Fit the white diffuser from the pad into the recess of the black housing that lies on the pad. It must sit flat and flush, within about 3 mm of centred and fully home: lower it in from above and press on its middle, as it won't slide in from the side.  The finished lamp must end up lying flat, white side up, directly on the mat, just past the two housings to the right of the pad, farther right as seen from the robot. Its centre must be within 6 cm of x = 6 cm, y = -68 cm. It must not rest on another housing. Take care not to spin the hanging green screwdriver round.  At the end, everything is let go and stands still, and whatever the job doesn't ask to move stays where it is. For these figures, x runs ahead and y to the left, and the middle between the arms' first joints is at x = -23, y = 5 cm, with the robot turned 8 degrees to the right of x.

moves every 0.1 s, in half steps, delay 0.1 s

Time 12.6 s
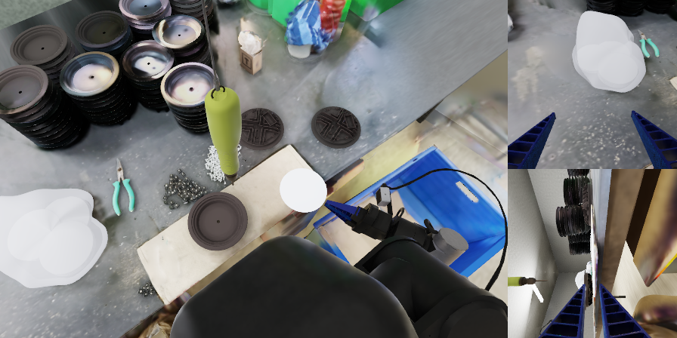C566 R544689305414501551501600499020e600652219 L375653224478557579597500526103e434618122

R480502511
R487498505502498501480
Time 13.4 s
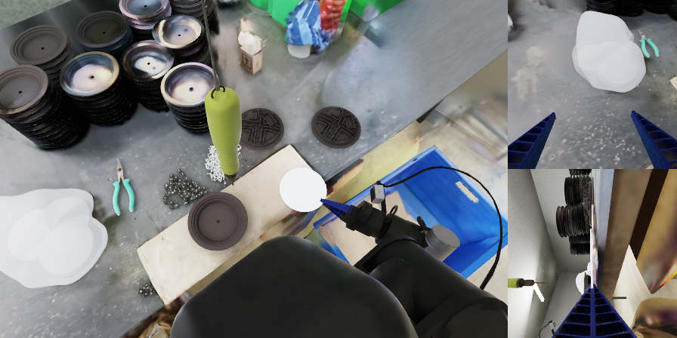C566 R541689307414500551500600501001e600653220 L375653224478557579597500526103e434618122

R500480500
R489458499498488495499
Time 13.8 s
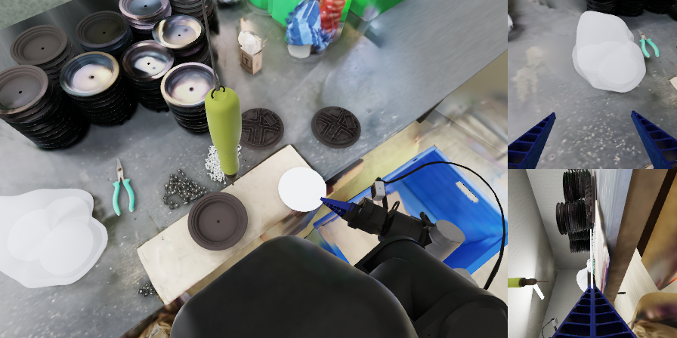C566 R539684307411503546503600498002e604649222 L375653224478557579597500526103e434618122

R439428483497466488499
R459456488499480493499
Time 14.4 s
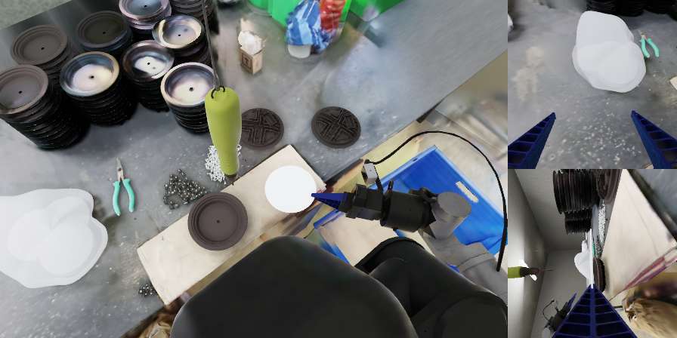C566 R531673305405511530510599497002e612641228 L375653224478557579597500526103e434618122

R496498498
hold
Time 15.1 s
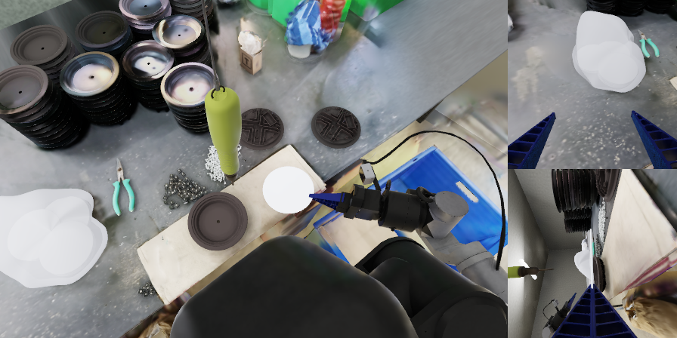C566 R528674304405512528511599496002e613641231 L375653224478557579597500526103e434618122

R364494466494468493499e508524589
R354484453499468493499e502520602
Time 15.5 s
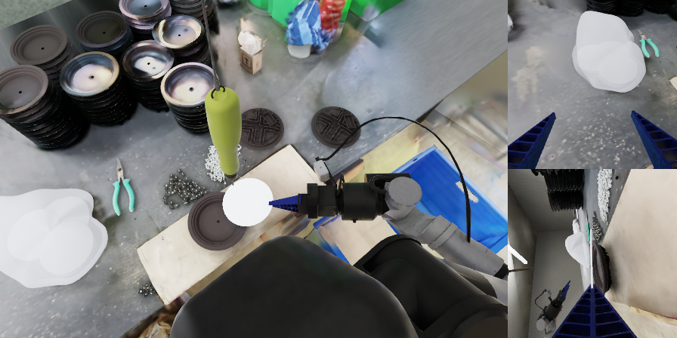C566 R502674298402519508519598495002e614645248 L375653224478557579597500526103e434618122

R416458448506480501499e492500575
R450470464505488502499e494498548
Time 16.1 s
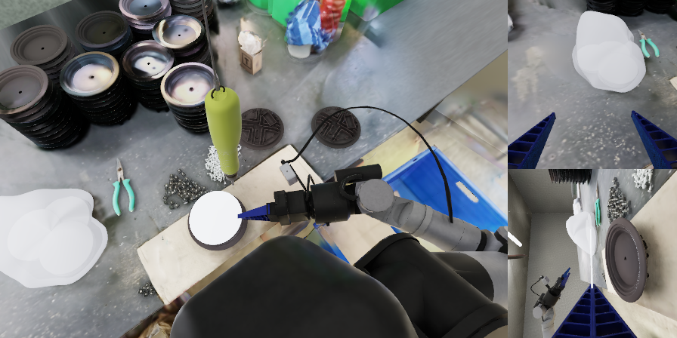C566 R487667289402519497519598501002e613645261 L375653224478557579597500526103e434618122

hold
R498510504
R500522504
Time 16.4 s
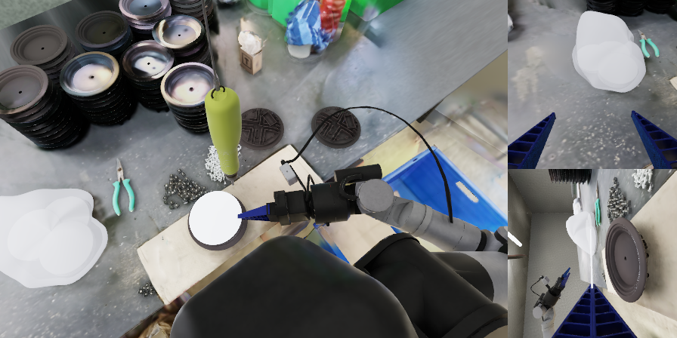C566 R487667289402519497519598501002e612645261 L375653224478557579597500526103e434618122

R500530504
R500530504
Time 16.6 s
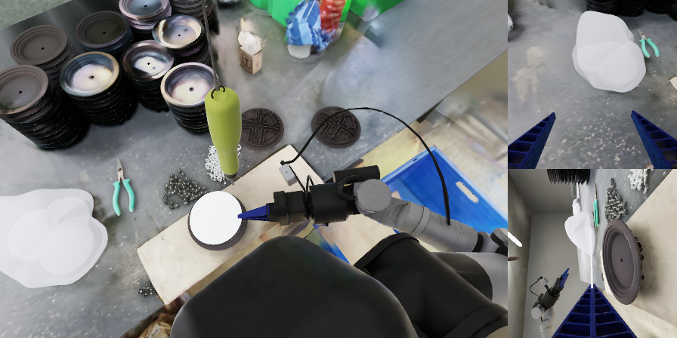C566 R487670289402519497519598501002e612647261 L375653224478557579597500526103e434618122

R498530504
R498522504
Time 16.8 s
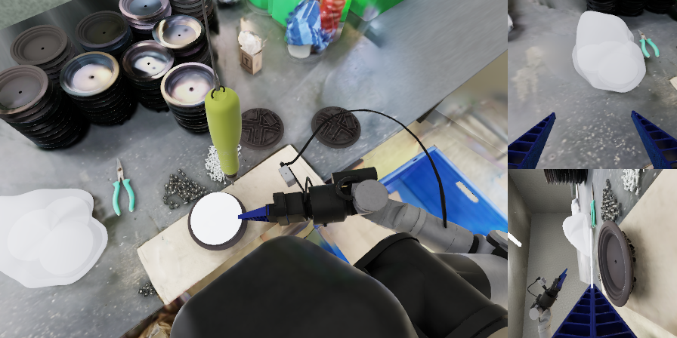C566 R487673290402519497519598501002e611649260 L375653224478557579597500526103e434618122

R499516502
R500514500
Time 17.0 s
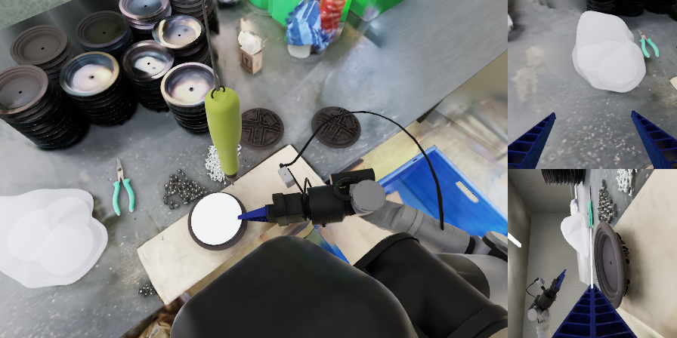C566 R486675290402519497519598501002e610650260 L375653224478557579597500526103e434618122

R501510498498500499514
R500504500500500500509
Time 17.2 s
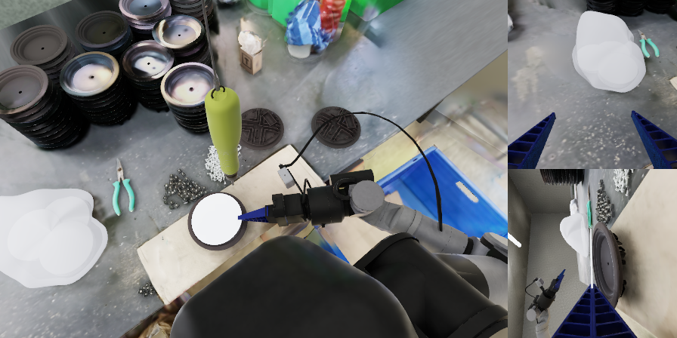C566 R486676290402519497519598501003e610651259 L375653224478557579597500526103e434618122

R511502501500500500505
R522502501
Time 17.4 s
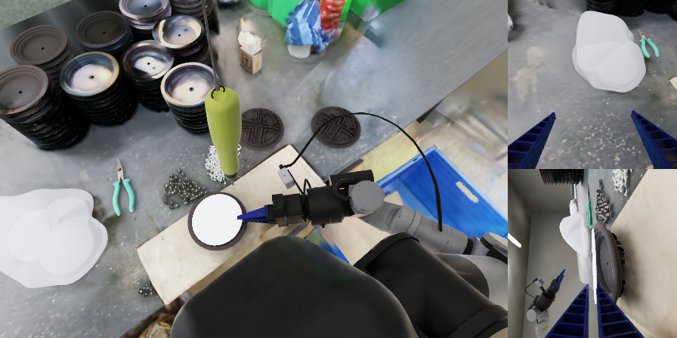C566 R487676290402519497519598501011e610650259 L375653224478557579597500526103e434618122

R521504503
R519502502
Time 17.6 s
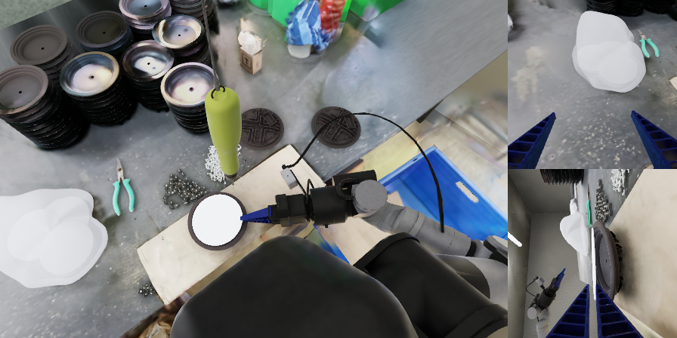C566 R489676290402519497519598501010e610650258 L375653224478557579597500526103e434618122

R519500502
R516500503
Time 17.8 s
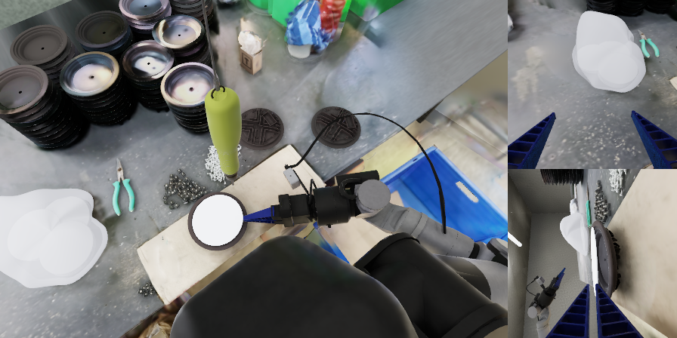C566 R490676290402519497519598501010e611649256 L375653224478557579597500526103e434618122

R505494502500500496500
R496488500500500491500
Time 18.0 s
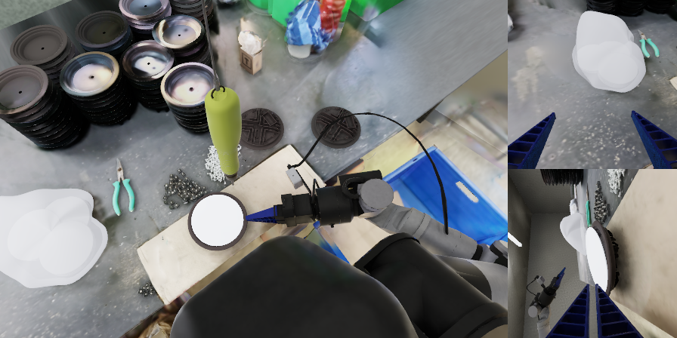C566 R492676290402519497519598500010e611648256 L375653224478557579597500526103e434618122

R477478498502500481490
R460472497503498475490
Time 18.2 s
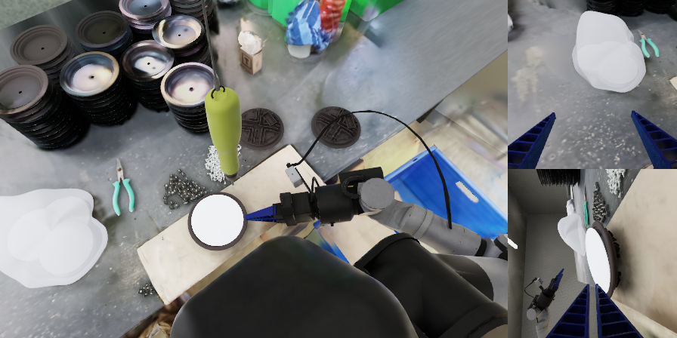C566 R491675291403524498524597499006e613644261 L375653224478557579597500526103e434618122

R471476491504496486500
R491490491
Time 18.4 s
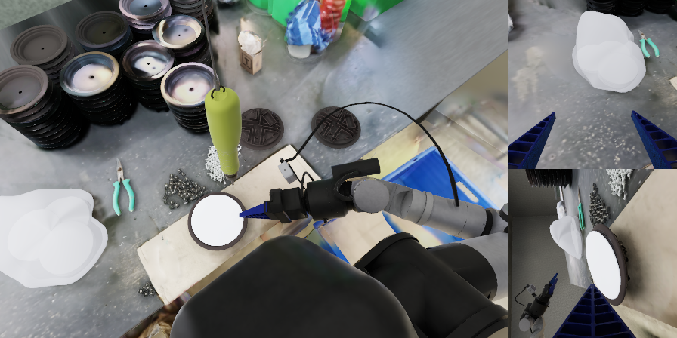C566 R487672291405532498532595500000e614637271 L375653224478557579597500526103e434618122

hold
hold
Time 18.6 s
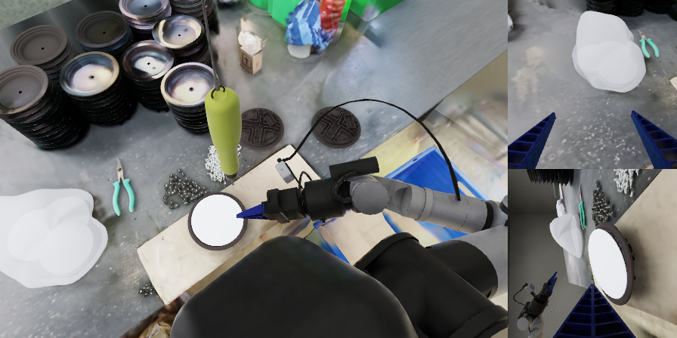C566 R486671290405532497532595501000e614635274 L375653224478557579597500526103e434618122

hold
R494508499501500498500
R489512499500500496500
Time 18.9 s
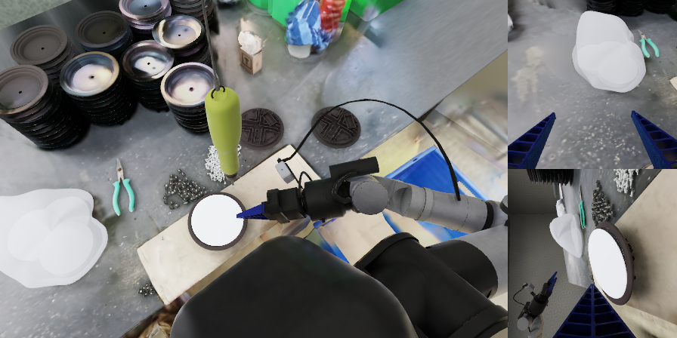C566 R486672290406533497533594501000e614635274 L375653224478557579597500526103e434618122

R485512500501498494500
R485512500501498494500
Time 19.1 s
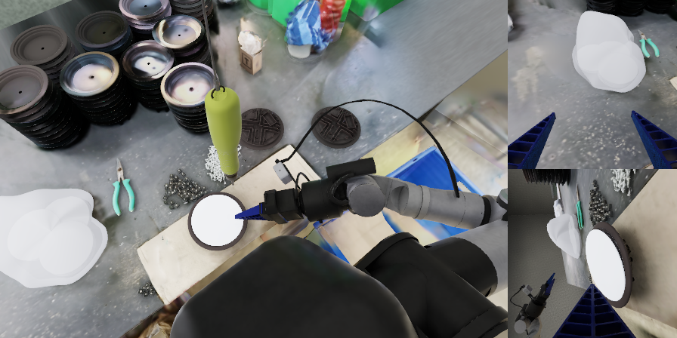C566 R485673290406535497535594501000e613633277 L375653224478557579597500526103e434618122

R485512500501500494500
R485512500501500494500
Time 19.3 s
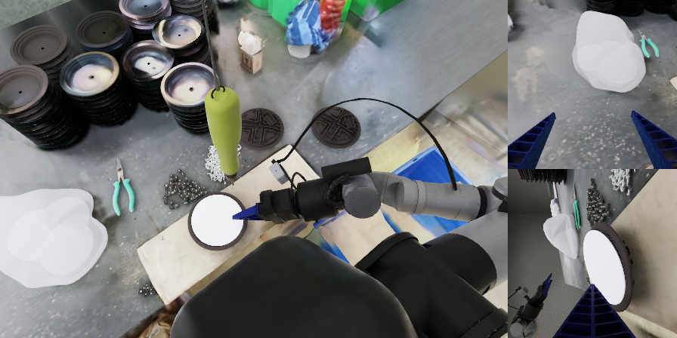C566 R483674290407537497537593501000e612631282 L375653224478557579597500526103e434618122

R488508497
R487506499502498496500
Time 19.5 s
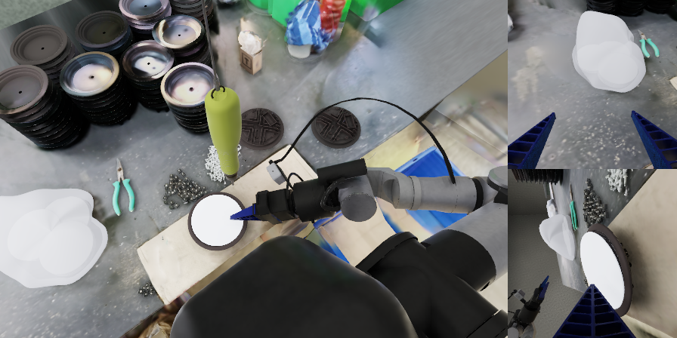C566 R482675290408539497539592501000e610630286 L375653224478557579597500526103e434618122

R485510500501500494500
R483510499502500492500
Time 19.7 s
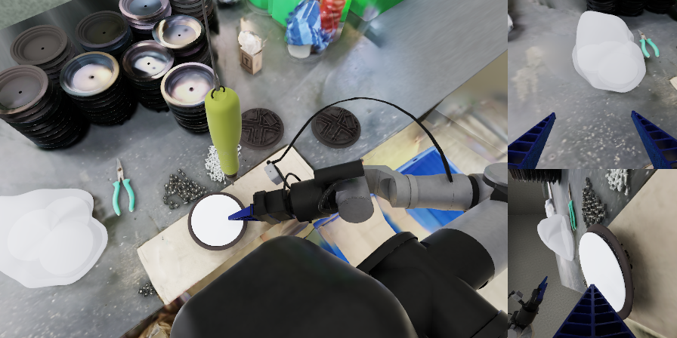C566 R480676290409540497540591501000e609630287 L375653224478557579597500526103e434618122

R482508496500500491500
R487502499
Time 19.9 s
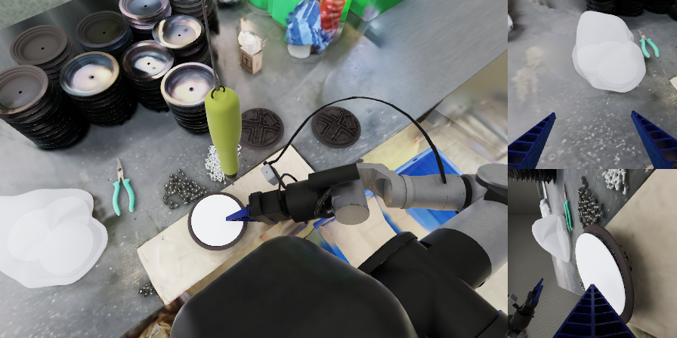C566 R479678290410544497544590501000e607633288 L375653224478557579597500526103e434618122

R488502501501498498500
R487510500500500496500
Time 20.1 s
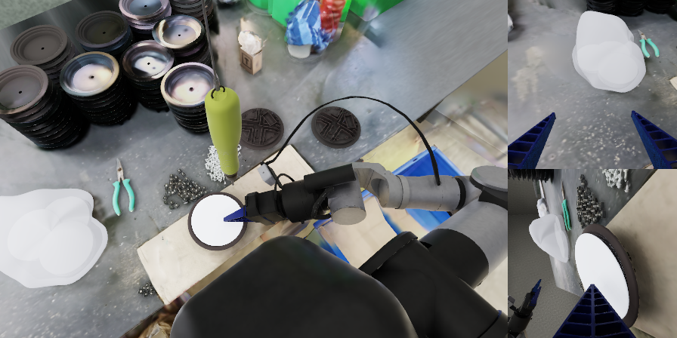C566 R478678290411545497545589501000e606636288 L375653224478557579597500526103e434618122

R488508501
R496506500
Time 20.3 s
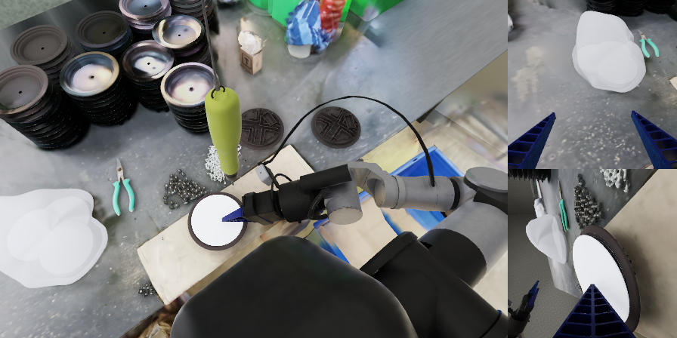C566 R476679290411546497546589501000e605638288 L375653224478557579597500526103e434618122

R502510501
R502510501
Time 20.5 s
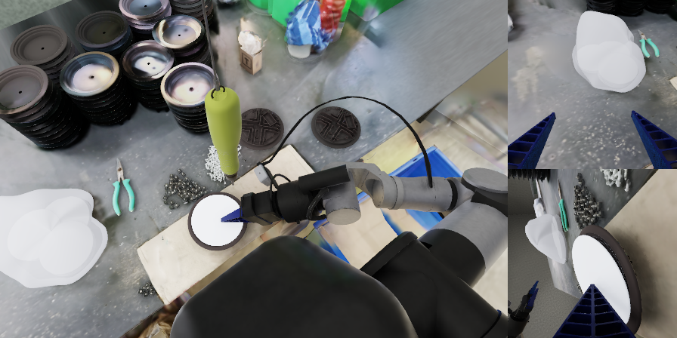C566 R476680290411546497546589501000e604639288 L375653224478557579597500526103e434618122

R504512500
R506514501
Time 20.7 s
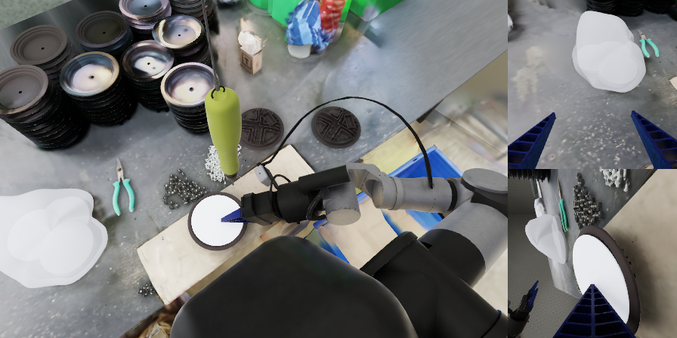C566 R476680290411546497546589501000e604639288 L375653224478557579597500526103e434618122

R506516501
R506518501
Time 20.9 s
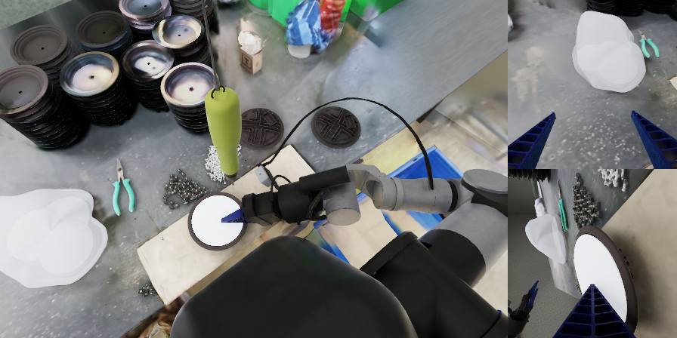C566 R476681290411546497546589501000e605639288 L375653224478557579597500526103e434618122

R506518501
R508520502
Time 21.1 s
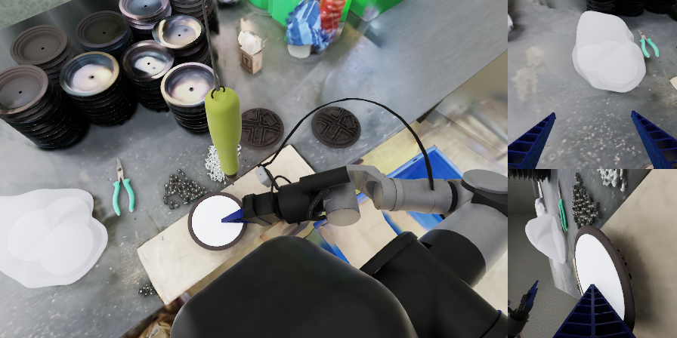C566 R476681290411545497545589502000e605639288 L375653224478557579597500526103e434618122

R511524501
R513528501
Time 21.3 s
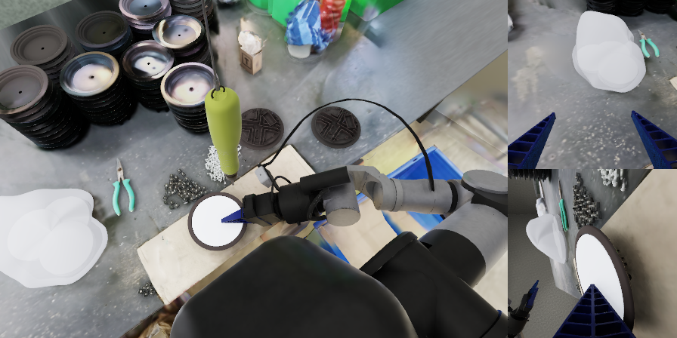C566 R476681290410544497544590502000e605639287 L375653224478557579597500526103e434618122

R514532502499500493500
R500500500500500500500
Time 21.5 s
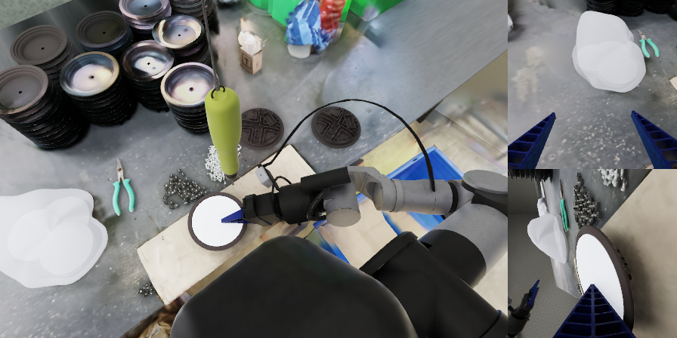C566 R476681290410543497543590502000e605639287 L375653224478557579597500526103e434618122

hold
R502502501
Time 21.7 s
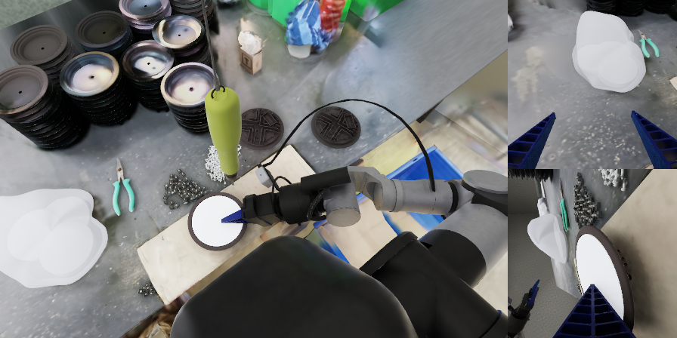C566 R476681290410543497543590502000e605639287 L375653224478557579597500526103e434618122

R503502499
R522490501500500504500
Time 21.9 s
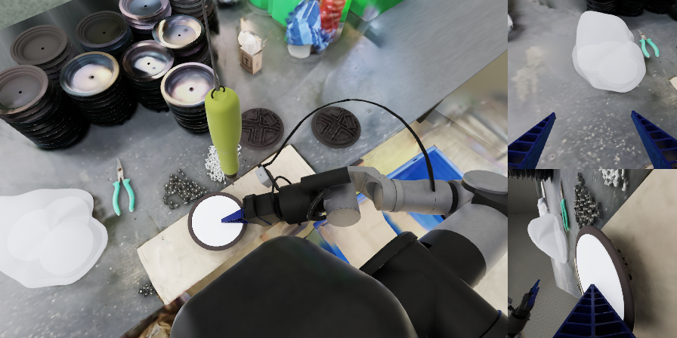C566 R476681290410543497543590502000e605638287 L375653224478557579597500526103e434618122

R539478502499500511500
R553468504500500515500
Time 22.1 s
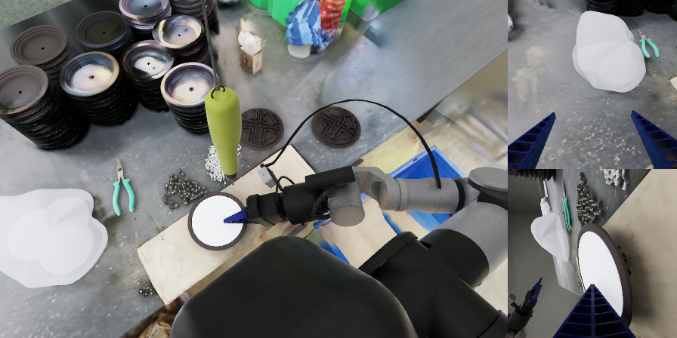C566 R479679289409540497540592502000e607634287 L375653224478557579597500526103e434618122

R564464505499502517500
R574448507499502517518e551538354
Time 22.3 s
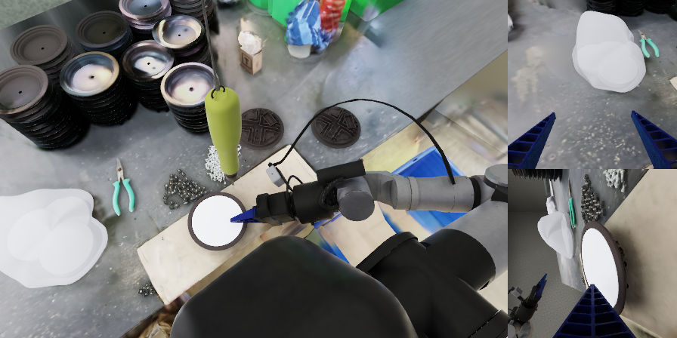C566 R483676289407536496536593502000e611631282 L375653224478557579597500526103e434618122

R579446514499504513518e539512371
R543470511502504505513
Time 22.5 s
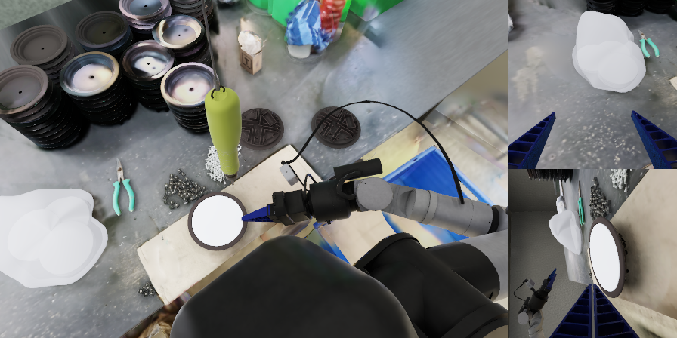C566 R491671289405531496531595501010e616634269 L375653224478557579597500526103e434618122

R513492506
hold
